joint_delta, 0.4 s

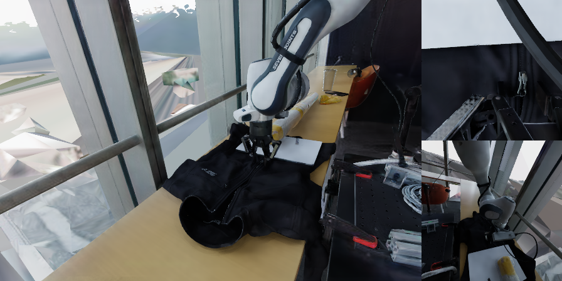R joints 5 36 -8 -116 13 152 -102, 587 -39 26, -1 0 -100, -100 2 1, 40. Camera 334 568 427, 55 -72 -42, -81 -57 -9

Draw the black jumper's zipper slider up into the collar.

R499501500502500502500460
